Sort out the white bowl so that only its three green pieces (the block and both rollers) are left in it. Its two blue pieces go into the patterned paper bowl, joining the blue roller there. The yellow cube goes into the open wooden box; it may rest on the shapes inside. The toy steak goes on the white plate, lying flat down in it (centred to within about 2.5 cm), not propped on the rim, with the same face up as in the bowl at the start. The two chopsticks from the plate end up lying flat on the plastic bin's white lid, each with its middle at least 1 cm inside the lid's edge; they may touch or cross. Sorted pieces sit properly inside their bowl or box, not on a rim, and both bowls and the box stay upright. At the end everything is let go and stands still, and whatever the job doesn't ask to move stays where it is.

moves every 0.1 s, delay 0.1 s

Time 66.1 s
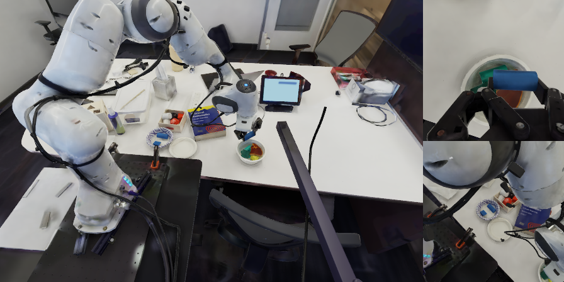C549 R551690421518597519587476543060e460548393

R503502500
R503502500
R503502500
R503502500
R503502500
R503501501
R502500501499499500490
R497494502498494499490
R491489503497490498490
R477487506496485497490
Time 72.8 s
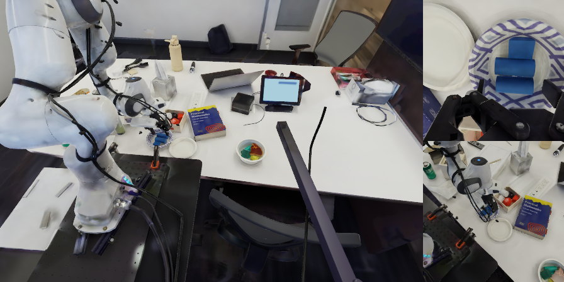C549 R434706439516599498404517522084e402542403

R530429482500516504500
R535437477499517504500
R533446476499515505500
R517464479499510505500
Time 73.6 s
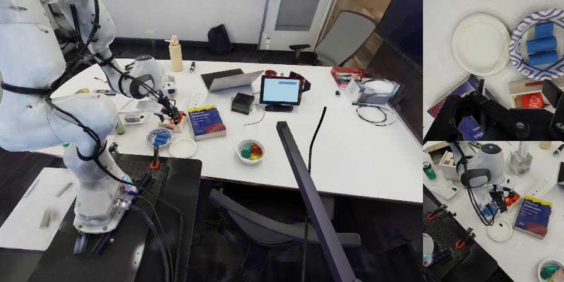C549 R450684436515599497410515541084e406525389

R492495490498501503500
R493495492498501502500
R496494495
R498495498
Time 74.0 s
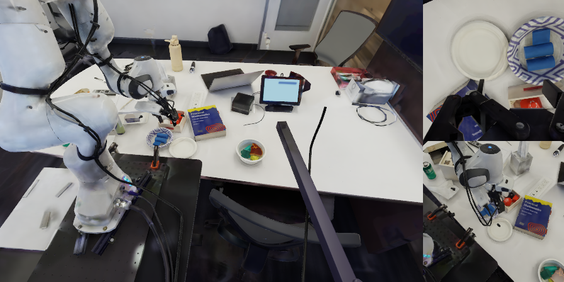C549 R448683434513599495410514542084e405524389

R499497499
hold
hold
R502502501
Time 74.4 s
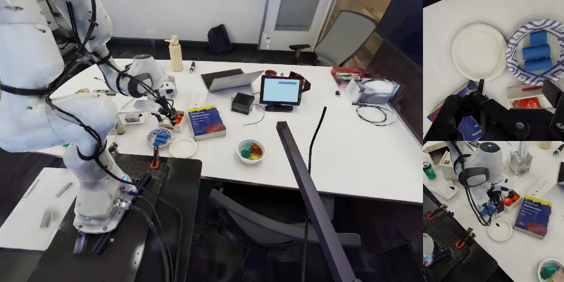C549 R448682434512599495410513542084e406523387

R501502501
R501502501
R501502501
R502502501
R502502501
R502502501
R509502504500502500500e504503505
R528504509501507500500e511509512
R558507517501516500500e523517521
R594510521501525500500e539527531
R628514519502533500500e555538538
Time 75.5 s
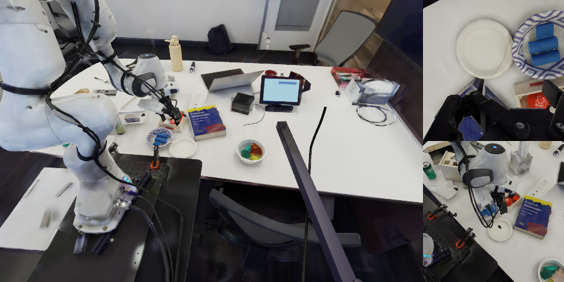C549 R455682435512599495414513550084e409524389

R602514514501526500500e545533531
R615519505502528500500e554541530
R626523494502532501500e564548526
R645526479503537501500e578557521
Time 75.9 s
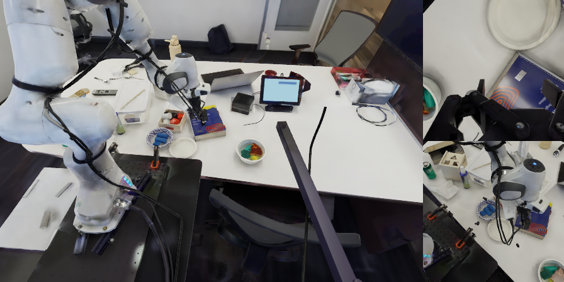C549 R490683437511599493433513573084e424532396

R612523482502527501500e563547515
R613526470503526501500e568550506
R605527463504526502500e567551498
R602527457505527502500e567552492
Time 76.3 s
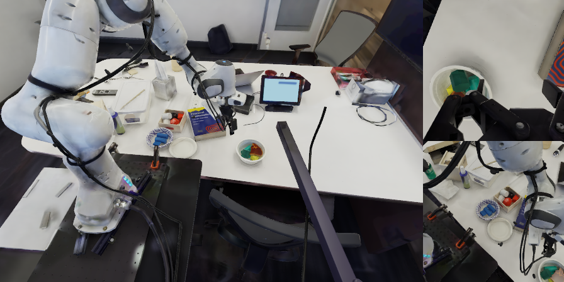C549 R528687427509599491459512590084e444543399

R591526456505523502500e561549488
R566522468504517502500e546540489
R537517488503509501500e527528494
R515513506503504501500
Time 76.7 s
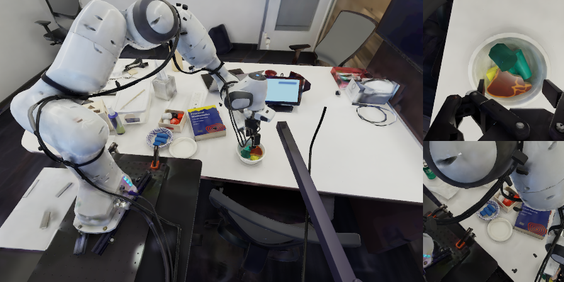C549 R554692411505599491480510597084e460554396

R503510516503502501500
R498508516503501501500
R499506512503501501500
R500506508503501501500
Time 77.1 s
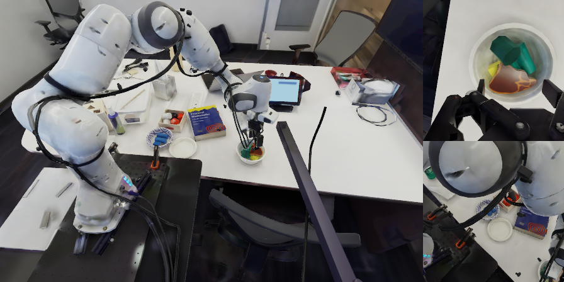C549 R556693412505599492481509598084e462556396

R501505505
R501504503
R501503501
hold
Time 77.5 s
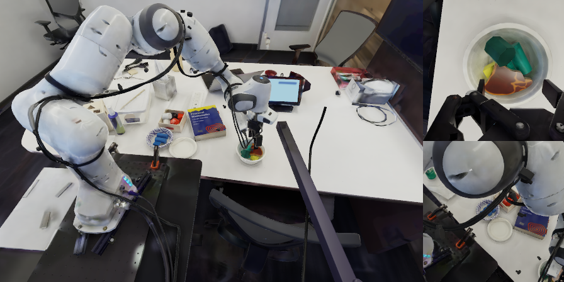C549 R556695414505600493483508598084e462558396

hold
hold
hold
hold
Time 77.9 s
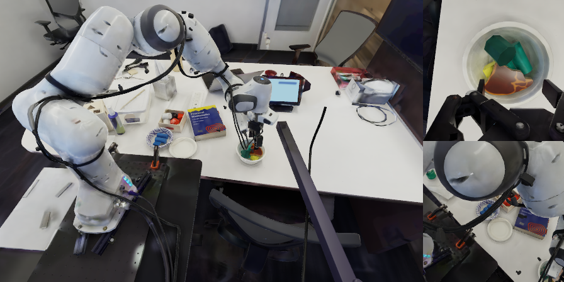C549 R556695414504600494483507598084e463558396

R498499501
R499499500
R499498500
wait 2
R499499499500501500492
R499501499500501499492
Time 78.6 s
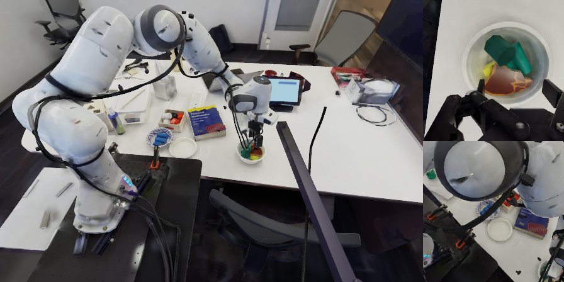C549 R556695414504600494482507598083e463558396

R498508497500501498493
R497513496
R497516494500501497500
R499518494499501496500
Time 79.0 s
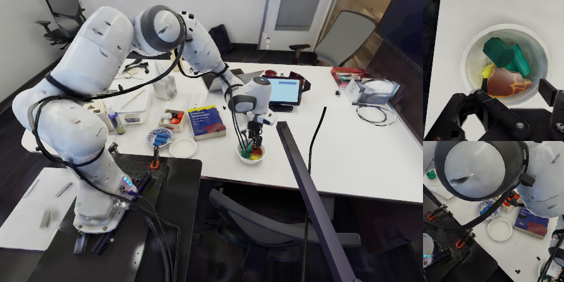C549 R555696414504600494483506598076e463558396

R501518493499501496500
R503517494499500496500
R504515495499500497500
R505514496500500497500
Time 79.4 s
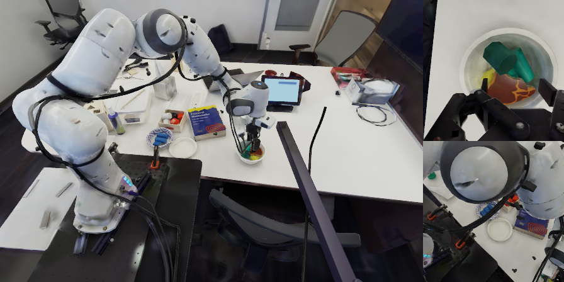C549 R554700413504600494484507598076e464560396

R506514497500500497500
R507512498500500497500
R507509499500500496500
R507507500500500496500
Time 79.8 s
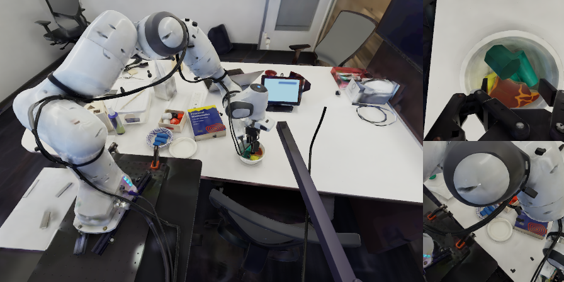C549 R554702412504600494484506598076e464561396

R507506500500500496500
R507505500499500497500
R507505499499499497500
R505505499
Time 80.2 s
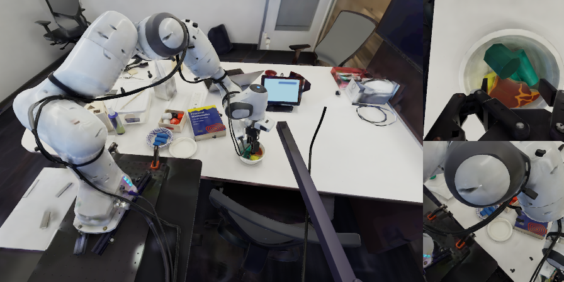C549 R554703412505600494484506599076e464562396

R504504499
R502502500
hold
hold
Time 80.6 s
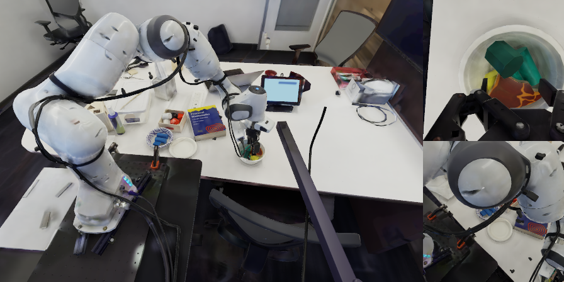C549 R555704412507600494484507598076e465563397

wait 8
R499501498
R499503497
R499507497
R500510496
R500511497
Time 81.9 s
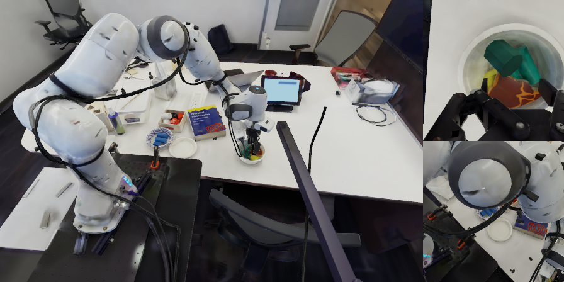C549 R556705412507600494484507598076e465564397

R501511498
R502508500
R503506501
R503505502501500499460
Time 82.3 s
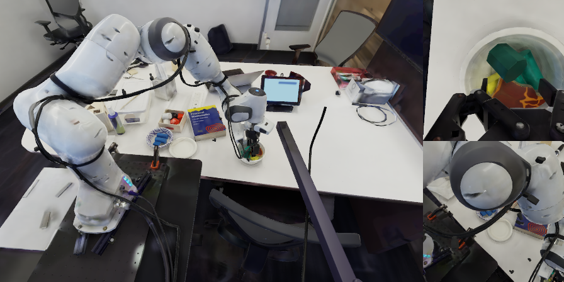C549 R555706411507600493484508598076e465565397

R503504502501500499460
R503504502501500499460
R503504501501500500460
R503503501500500500460
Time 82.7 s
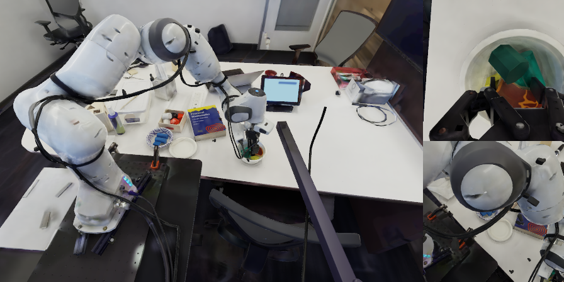C549 R555707411507600494484508598050e465565397

R502502501500500500460
R501502501500500500460
R499502500500500500461
R499502500500500500462
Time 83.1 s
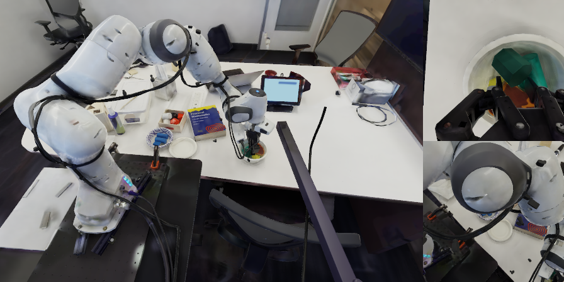C549 R556707411507600494484507598039e466565396

R499502500500500500462
R499502499
R499502499
R499502499
R499502499
R498499499
R496495498
R496489498
R497483498
R499472499
R500461500
R499453502500502501490
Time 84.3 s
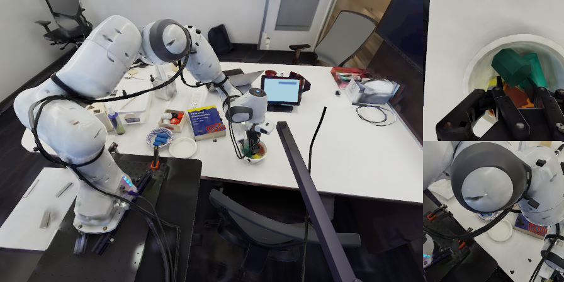C549 R557706412508600494484507598037e465565397

R495449503500503502490
R490458500500503503490
R487468498500503503490
R486478495499503503490
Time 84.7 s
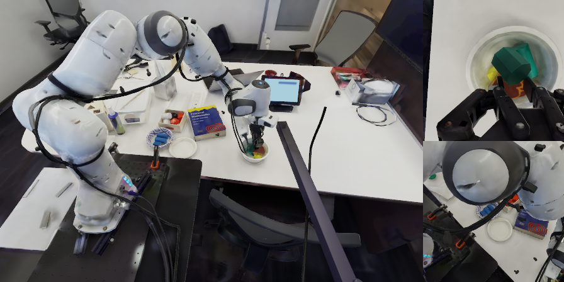C549 R560697414510599495484506598035e464561396

R486484493498503503490
R487485494498503503490
R487485494498502503490
R489485496499502502490
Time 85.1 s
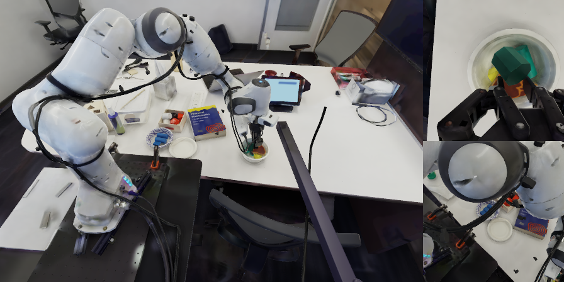C549 R559696413509600495485506599034e463559396

R492487498
R495492498
R498497499
hold
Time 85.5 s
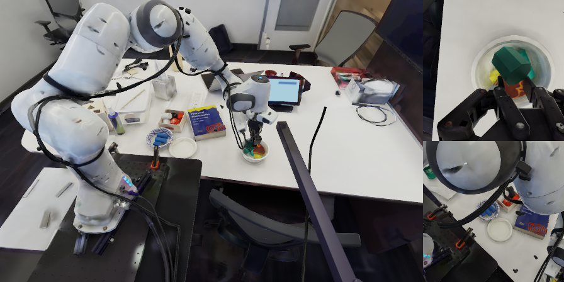C549 R556692412507600494486507599034e461555396

R502503500
R503504500
R503503501
R503503501
R503503501
R503503501
R503503501
R503503501
R503503502
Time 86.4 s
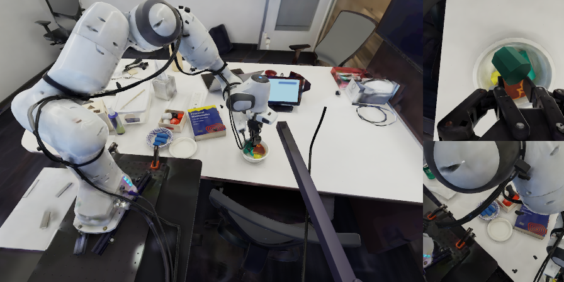C549 R555692412506600494486507599034e461555396

R504502502
R504501502
R503501501
R502500500
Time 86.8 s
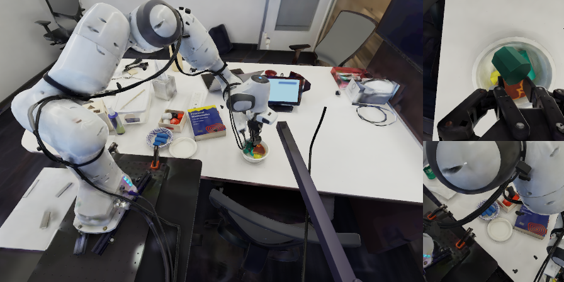C549 R556693412507600494486507599034e461555396

hold
hold
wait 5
R500502502500498498490
R500504502500496496490
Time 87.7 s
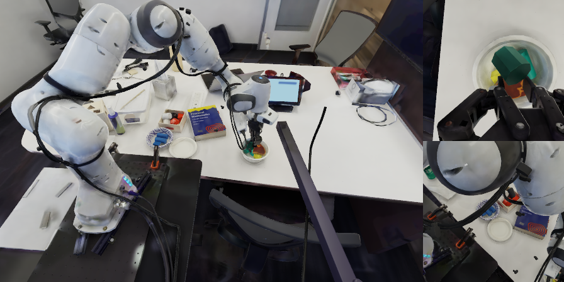C549 R557693412507600494486507599034e462556396

R499509502499493493490
R498512500498491491490
R496516498497487489490
R495518498496485487490
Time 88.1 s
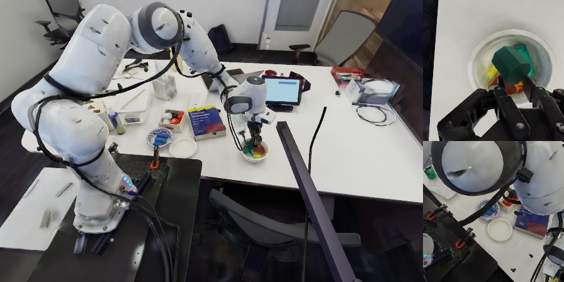C549 R558695414515599495482508598034e461557397

R495518497496486488490
R495517497496489490490
R495514496497492494490
R497510496498495497490
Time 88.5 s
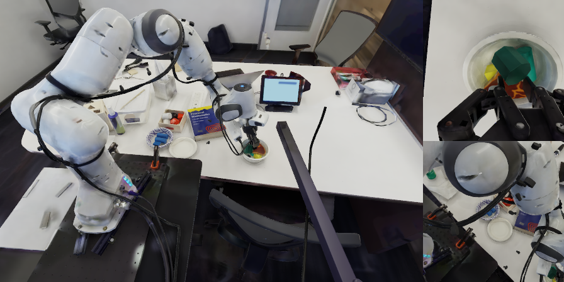C549 R558701414527596495472513595034e461560399

R498506496499496498490
R498504496
R498502497499498500527
R498501497499498500527
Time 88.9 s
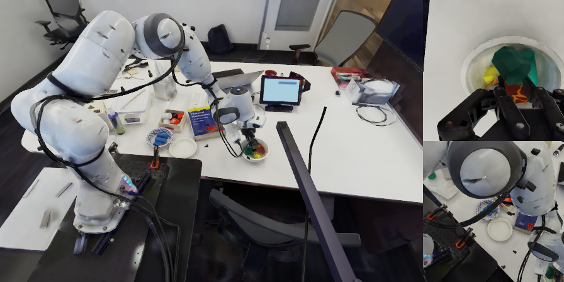C549 R557703414530595494471515594034e461563400

R499500497500498500527
R499500497500498500519
R499500497500498500511
R498500497
